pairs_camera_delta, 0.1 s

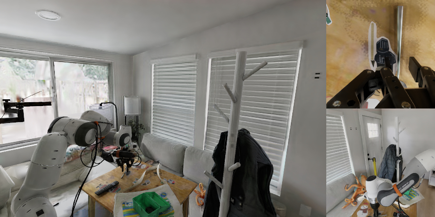R -285 464 1211, -4 99 13, -99 -5 11, 34. Camera 668, 3 -99 -15

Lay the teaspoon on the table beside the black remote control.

position x=-1 y=+10 z=+2 rotation rx=+0.9 ry=-0.9 rz=-0.7 grip=-34
